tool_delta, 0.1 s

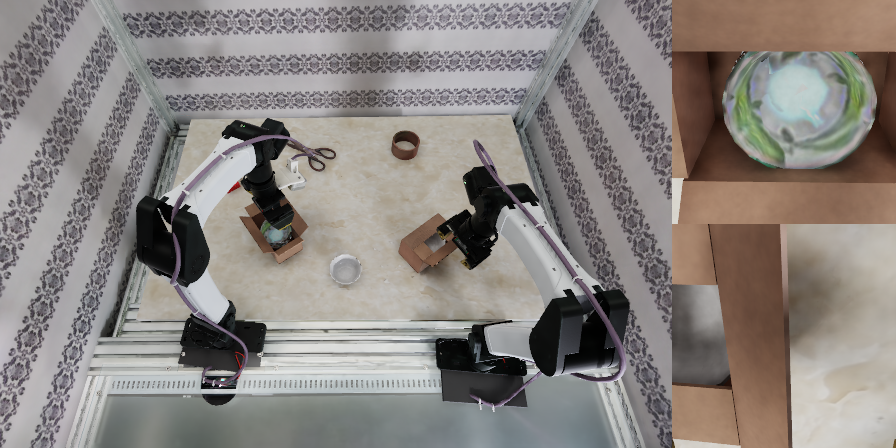R 260 790 387, -14 98 11, 57 17 -80, 61. L -180 764 487, -2 100 -1, 59 0 -81, 92. Camera 925, -2 87 50, 100 2 0

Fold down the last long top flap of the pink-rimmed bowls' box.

R512483492529503496509 L500500500500500500501
